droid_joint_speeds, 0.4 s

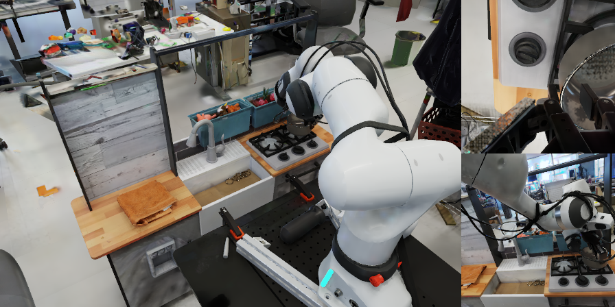R joints -19 78 -22 -56 14 141 48, 656 -452 202, 4 -25 -97, 99 16 0, 30. Camera -240 464 1072, 66 -39 -64, -51 -86 0

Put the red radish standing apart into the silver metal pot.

[0.14, -0.42, -0.01, -0.48, -0.03, 0.10, -0.14, 0.51]
